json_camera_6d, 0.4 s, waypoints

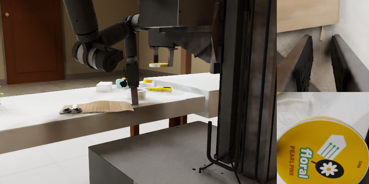R 111 -131 1283, 0 98 19, 64 15 -75, 85. L -13 36 1133, 8 98 19, -2 -19 98, 15. Camera 265, 0 -98 -19
{"right": {"position": [0.111, -0.131, 1.283], "rotation": [0.769, -0.122, 0.627, 0.639, 0.151, -0.754], "gripper": 0.085}, "left": {"position": [-0.013, 0.036, 1.133], "rotation": [-0.997, 0.078, -0.004, -0.019, -0.192, 0.981], "gripper": 0.015}}

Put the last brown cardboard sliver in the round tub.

{"right": {"position": [0.109, -0.130, 1.282], "rotation": [0.770, -0.124, 0.626, 0.638, 0.149, -0.755], "gripper": 0.074}, "left": {"position": [-0.014, 0.038, 1.134], "rotation": [-0.997, 0.075, -0.001, -0.015, -0.187, 0.982], "gripper": 0.015}}
